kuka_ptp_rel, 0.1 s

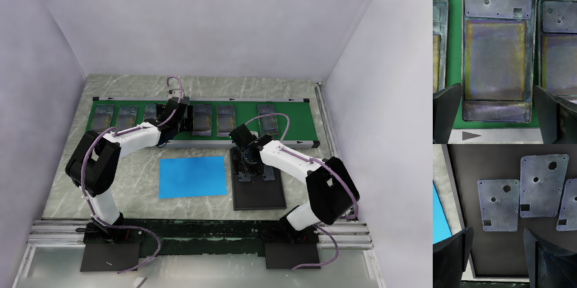R joints 36 85 50 -42 9 33, 215 -159 46, 27 1 -96, 2 -100 0, 60. L joints -33 103 64 -3 -25 -19, 418 109 89, 79 -1 -61, -1 -100 0, 80. Camera -181 -15 962, 49 -3 -87, -1 -100 3

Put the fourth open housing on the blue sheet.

R: GRIP(60.5)
L: PTP_REL {A1 0.17, A2 0.88, A3 0.86, A4 -1.07, A5 0.53, A6 -0.43}
L: GRIP(61.7)
